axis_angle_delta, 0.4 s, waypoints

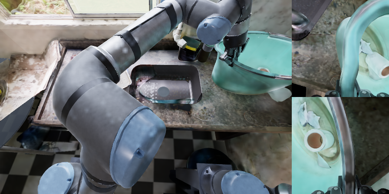R 570 -708 256, -12 13 -98, 74 -65 -17, 21. L 485 -354 257, -10 -41 -91, 63 -73 26, 22. Camera 68 -2 743, 43 4 -90, 4 -100 -3

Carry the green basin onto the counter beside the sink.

right position: 0.3 -1.4 -1.7; rotation: -0.11 0.78 -0.62 0.2; gripper: 0.0
left position: 0.3 -1.4 -1.8; rotation: 0.69 0.70 0.19 0.2; gripper: 0.0
